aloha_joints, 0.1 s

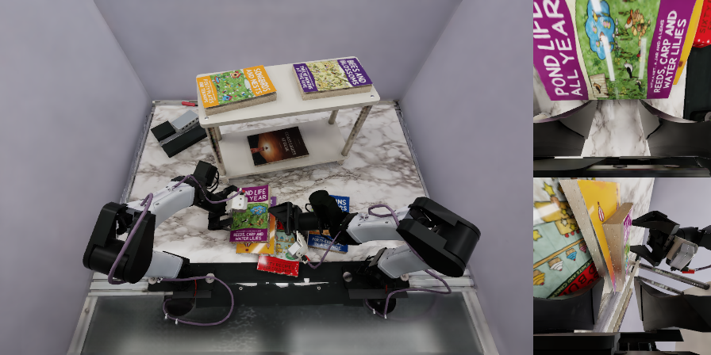R joints 47 86 19 35 -35 -111, 186 3 67, 4 90 -43, 2 43 90, 61. L joints -18 82 38 -35 40 71, 198 160 29, -7 -65 -75, -100 6 4, 80. Camera -110 43 851, 49 -1 -87, -1 -100 0
[-0.308, 1.434, 0.666, -0.613, 0.702, 1.238, 0.92, 0.824, 1.493, 0.328, 0.608, -0.603, -1.931, 0.70]

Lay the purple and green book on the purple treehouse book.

[-0.399, 1.408, 0.683, -0.536, 0.669, 1.103, 0.92, 0.823, 1.492, 0.339, 0.617, -0.600, -1.930, 0.71]
